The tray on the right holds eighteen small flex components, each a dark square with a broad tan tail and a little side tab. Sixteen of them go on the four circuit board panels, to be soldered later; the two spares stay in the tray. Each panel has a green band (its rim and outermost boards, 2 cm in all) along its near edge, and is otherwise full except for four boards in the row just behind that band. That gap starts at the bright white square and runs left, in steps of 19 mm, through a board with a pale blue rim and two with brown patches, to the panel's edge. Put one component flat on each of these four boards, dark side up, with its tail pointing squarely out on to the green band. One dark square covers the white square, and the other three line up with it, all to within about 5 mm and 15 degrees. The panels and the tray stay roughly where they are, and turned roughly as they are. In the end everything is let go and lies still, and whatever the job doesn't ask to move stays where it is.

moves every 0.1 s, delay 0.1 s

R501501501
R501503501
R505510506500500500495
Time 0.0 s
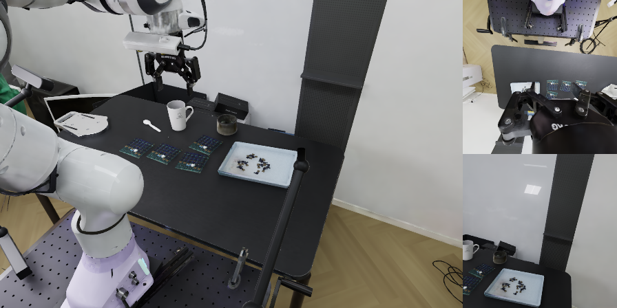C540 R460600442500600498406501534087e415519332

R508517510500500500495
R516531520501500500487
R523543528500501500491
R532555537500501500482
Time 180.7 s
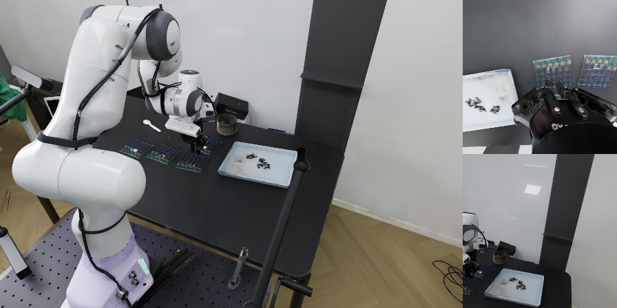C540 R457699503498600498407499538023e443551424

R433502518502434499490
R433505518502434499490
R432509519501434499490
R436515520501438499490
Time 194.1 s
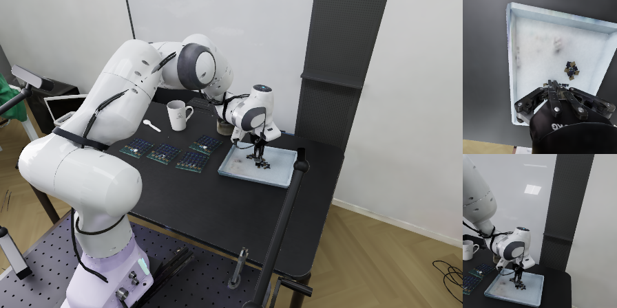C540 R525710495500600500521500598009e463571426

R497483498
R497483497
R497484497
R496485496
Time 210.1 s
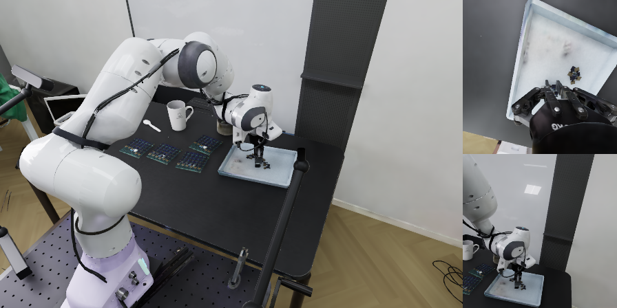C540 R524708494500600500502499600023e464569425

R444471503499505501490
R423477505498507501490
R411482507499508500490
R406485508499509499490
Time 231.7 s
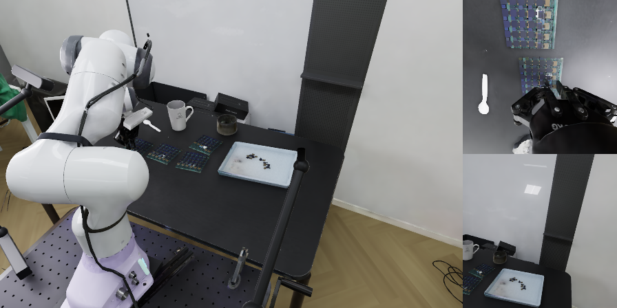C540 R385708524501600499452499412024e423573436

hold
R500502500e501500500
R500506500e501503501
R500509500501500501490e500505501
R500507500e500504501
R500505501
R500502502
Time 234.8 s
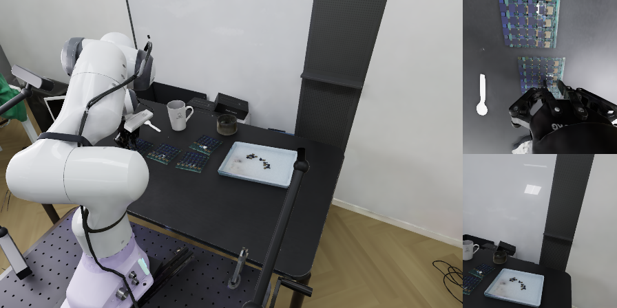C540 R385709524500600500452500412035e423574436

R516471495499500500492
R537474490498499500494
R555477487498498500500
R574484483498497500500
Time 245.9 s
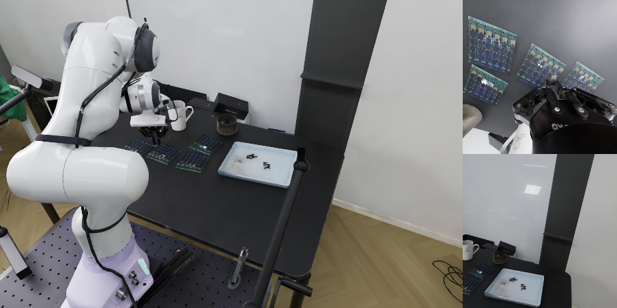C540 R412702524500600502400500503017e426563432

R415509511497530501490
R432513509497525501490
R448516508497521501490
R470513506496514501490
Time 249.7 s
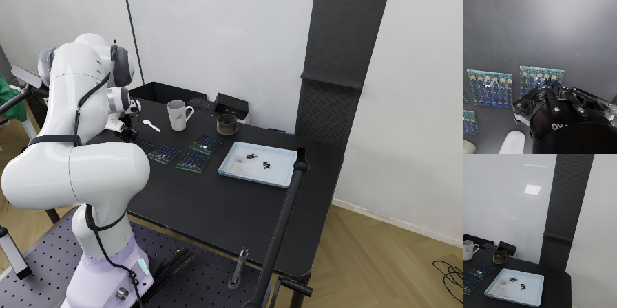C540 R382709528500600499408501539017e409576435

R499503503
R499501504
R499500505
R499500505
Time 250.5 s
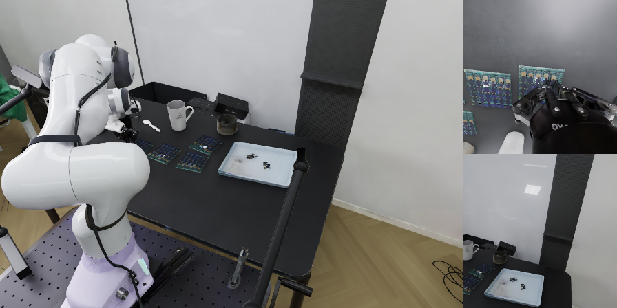C540 R382710528500600500408500539017e409577435

hold
hold
hold
R500499500500500500518
R500500500500500500518
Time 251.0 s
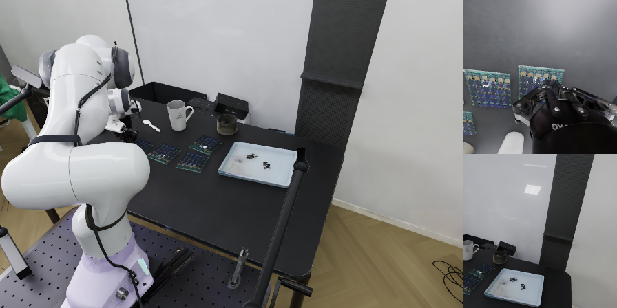C540 R382710529500600500408500539017e409577435

R500500500500500500518
R500500499500500500510
hold
hold
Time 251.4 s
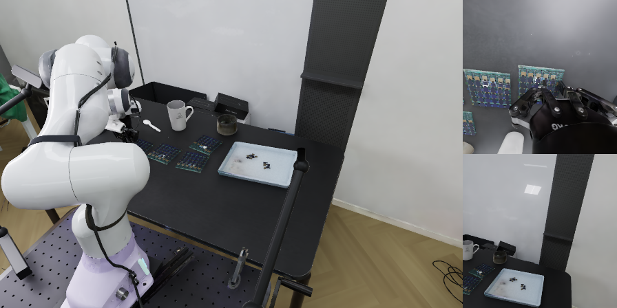C540 R382710529500600500408500539035e409577435

hold
R500497499
R500493499
R501487499
R501480499
R508473497500500500506
R516469494500499500506
R536472487
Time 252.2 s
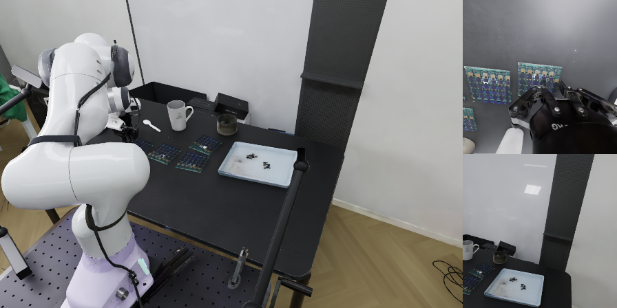C540 R382707530500600502408499539039e410575435

R554475481500498499500
R572482476501498498500
R584487471502497498500
R590489468502497498500
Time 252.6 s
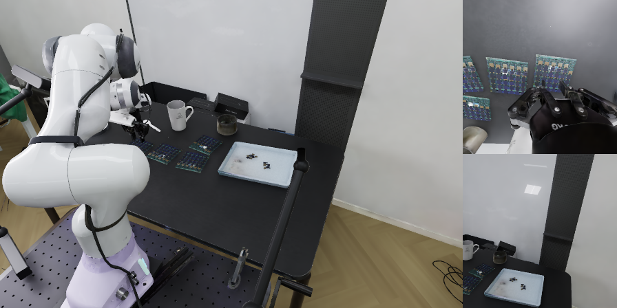C540 R397703529500600503407499537041e416568433

R592490467503497498500
R591489467503497498500
R590488467503497498500
R588488468503497498500
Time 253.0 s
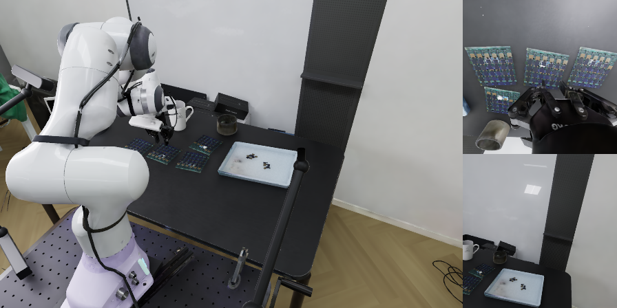C540 R425703523502600507406499534041e428561431

R588488469503496498500
R587489470504496498500
R587490471504496498500
R586490472504497498500
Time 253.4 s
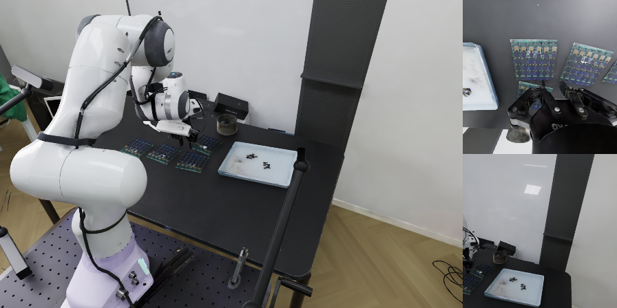C540 R453702517503599511405500531041e441557428

R584490474504497499500
R582490475504497499500
R582491476504496500500
R582492477504496500500
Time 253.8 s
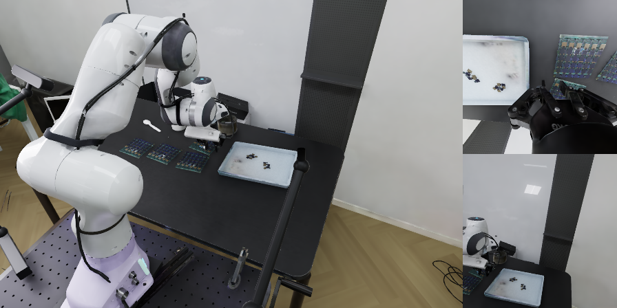C540 R480702510505599516404500528041e455556423

R583493479504496500500
R584497481504497499500
R584501485504497499500
R580508488504497500500
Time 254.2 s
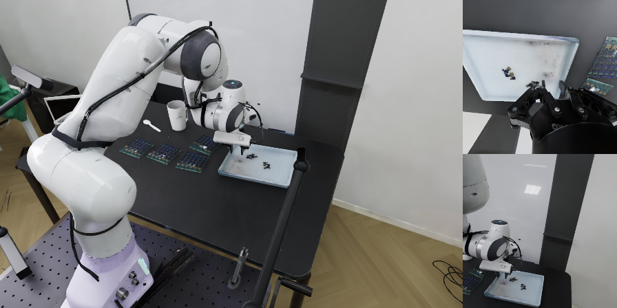C540 R507699502506598520403501525041e469557415

R576513490504497500500
R561517493503497501500
R547519496502497501500
R526516500
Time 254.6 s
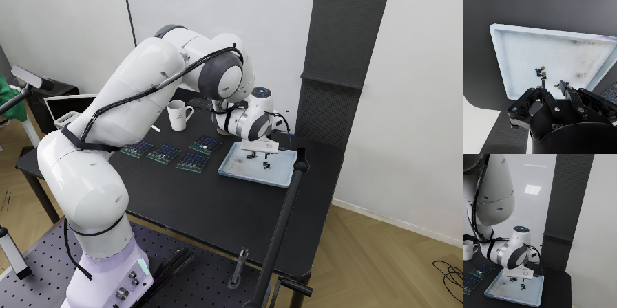C540 R530702496507597525402501522041e480563409

R512513503
R503509504
R499506503
R499505500
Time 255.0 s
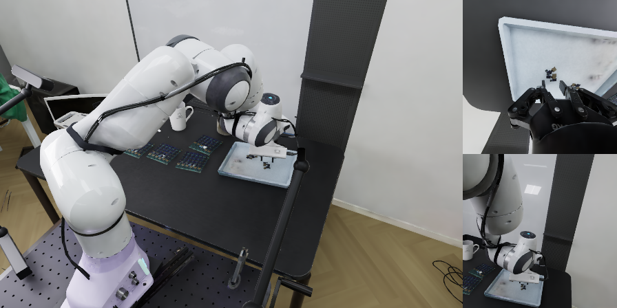C540 R535705497506596527402501521041e484568408

R500504498
R500503498
R500502498
R500502498
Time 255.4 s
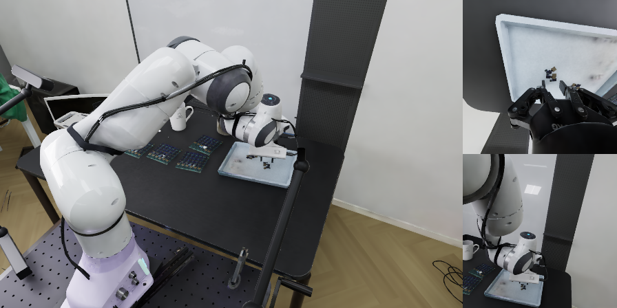C540 R535706497506596527402500521041e485569408

R500502497
R500501498
hold
hold
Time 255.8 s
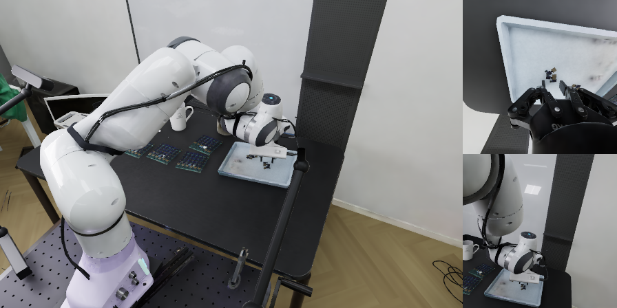C540 R535706497505597525402500521041e485569408

hold
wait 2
R500505500e500503502
R500512500e500509504
R500516501e501512505
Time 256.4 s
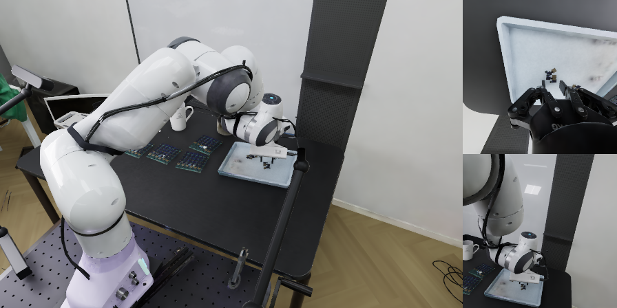C540 R535707496505597525402500520041e485570408

R500513501e500510505
R502508502
R503503502
R503501502
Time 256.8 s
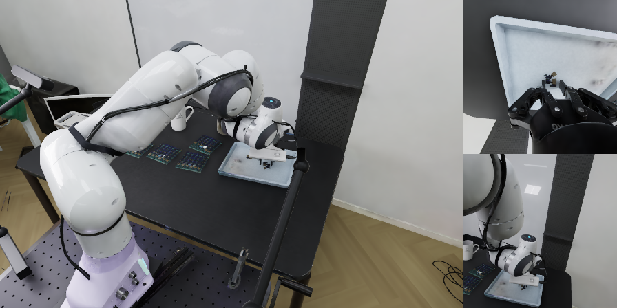C540 R534710496504597524402499520041e485572408

R502501502
R502501501
R502501501
R502501501
R502501501
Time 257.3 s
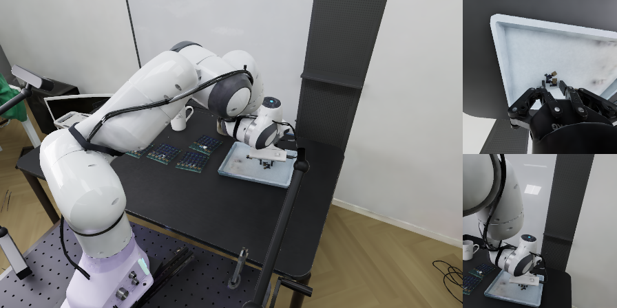C540 R534710496504597524402499520041e485572409

R502501501
R502501501
R502501501
R502501501
R502501501
R502501501501501499460
R502500501501501499460
R500500501501501499462
R497501502501501500472
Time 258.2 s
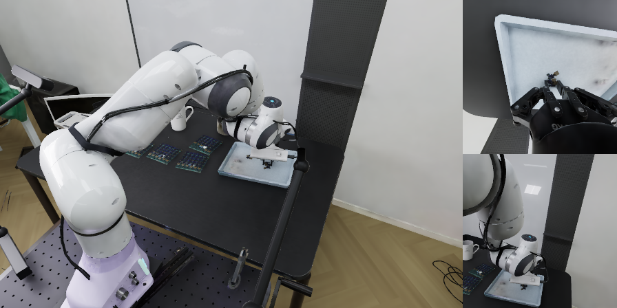C540 R536710496505597524402500520026e485572409

R496501502501501500475
R496500502501501500475
R496497502501501500475
R496494502
R496489502
R496485501
R498483500
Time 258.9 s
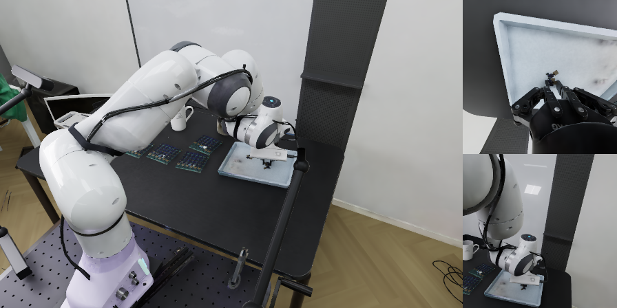C540 R535710497505597524402500520025e485572409

R499481498
R499483497
R498486495
R496489494
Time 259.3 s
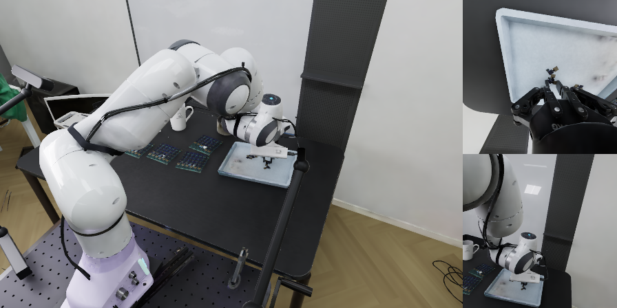C540 R536708498506597525402501520025e484571409

R495490494
R495491494
R495491494
R496491494
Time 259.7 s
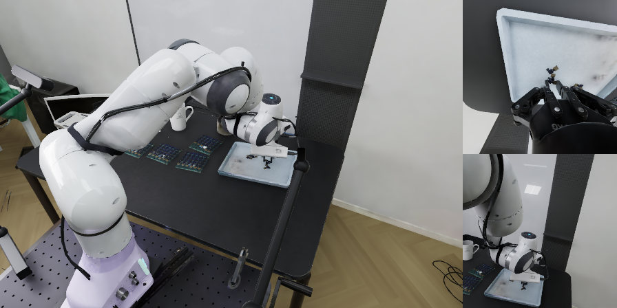C540 R536707498506597525402501520025e484570409

R497493495
R498495496
R499498497
R500501498
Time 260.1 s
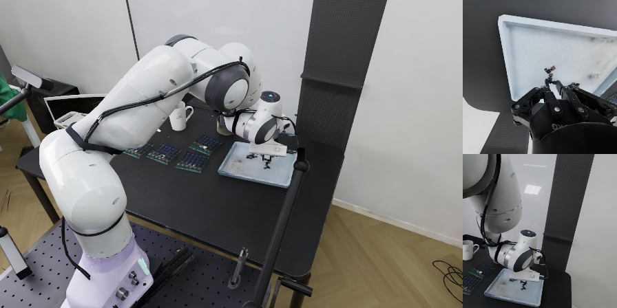C540 R535705497506597525402500520025e483568408

R501502499
R501502500
R501501501
R501501502
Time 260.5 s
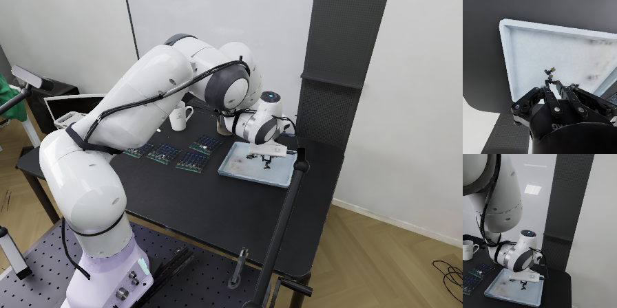C540 R535705496505597525402500521025e484567408

R500501502
R500501502
R500501502
R501501502
R501501502
R501501502
R501501502
R501500502
R501498501
R493495503500498500490
R486491503500496500490
R465488506500491500490
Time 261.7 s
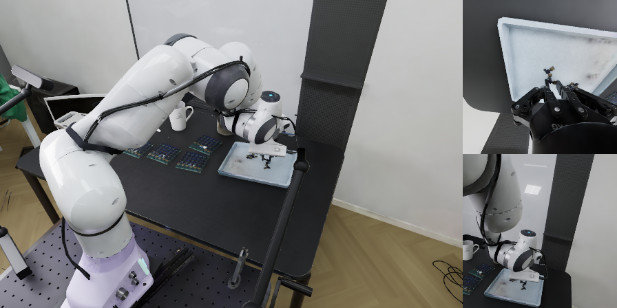C540 R534704497505597525402500521025e483567408

R448486506499486500490
R427485507499480499490
R415485507499477498490
R407488507499475497490
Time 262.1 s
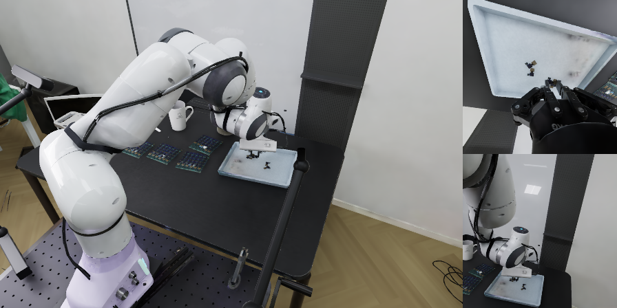C540 R519702502500596526400497509025e481564409

R405491506500474497490
R406493506500474497490
R408493506500474497490
R411494506500474497490
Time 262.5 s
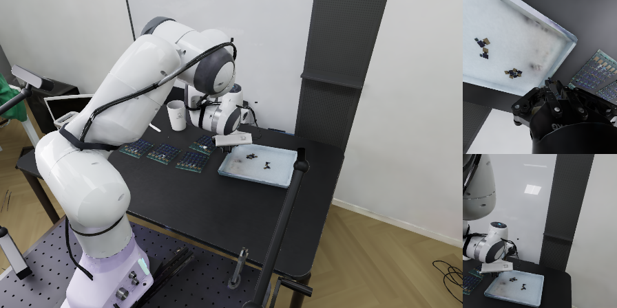C540 R489701508493597525401497484025e474560413

R411493507501474497490
R412494508501474497490
R412494509502474497490
R413495510502474497490
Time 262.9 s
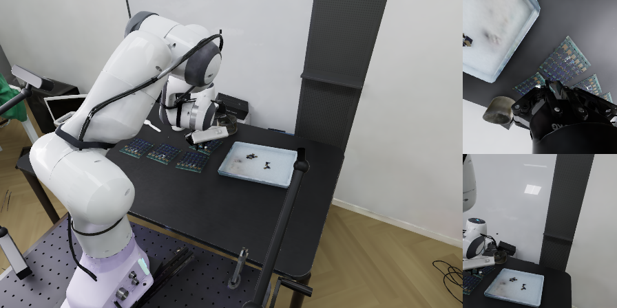C540 R460701513487596523408497461025e466558418

R413496510501475497490
R413498511501474497490
R413500512500474497490
R414502515500474497490
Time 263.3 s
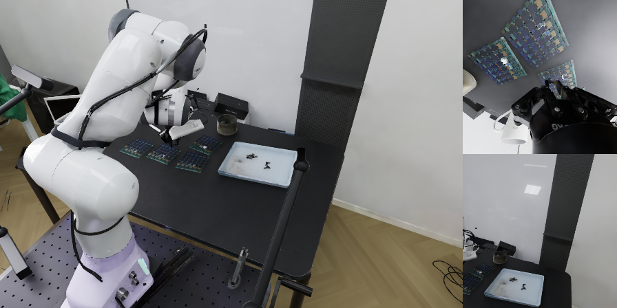C540 R431699518482596521420498439025e456559423

R414504518500474497490
R414508519500474498490
R413511520500474498490
R417517521500475498490
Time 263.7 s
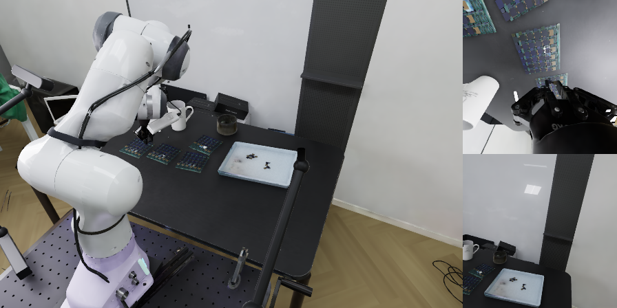C540 R403698522478596516438499422025e446562429

R421521521500476498490
R438525519500481498490
R452526517501485499490
R473524513501489499490
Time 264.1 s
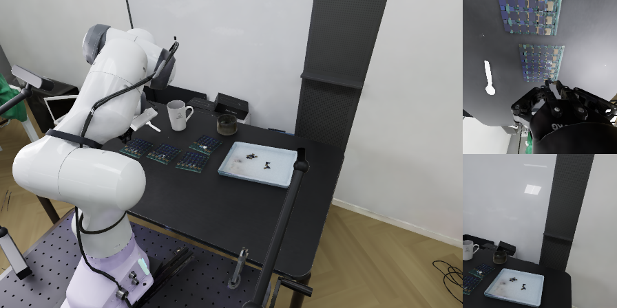C540 R379701527476596511455499410025e437571434

R488521510501493499490
R497516507500495498490
R500512504500496498490
R499509503500496498490
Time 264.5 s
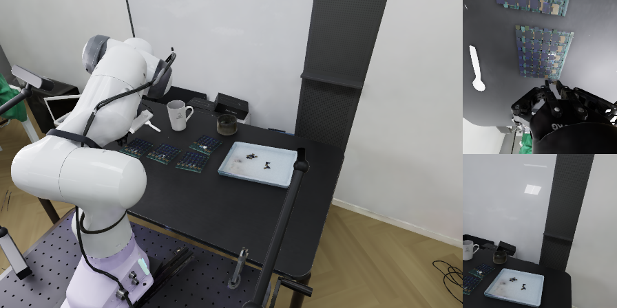C540 R374706529475596510460499408025e434577437

R498507501500496498490
R498506500500497498490
R498506500500497498490
R498505500500497498490
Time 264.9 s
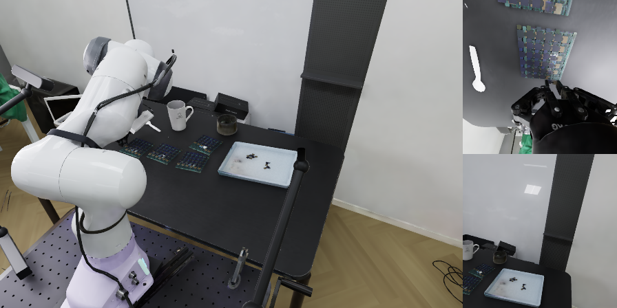C540 R375706530474596510460499408025e434578437

R498505500500497498490
R498505500500497498490
R500504500
R502503500
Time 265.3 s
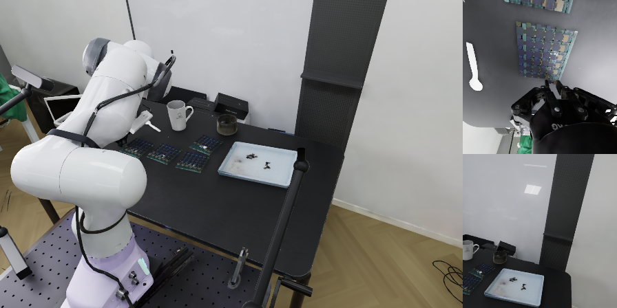C540 R373707529475596509462499407025e433579437

R503502501
R503500500
hold
hold
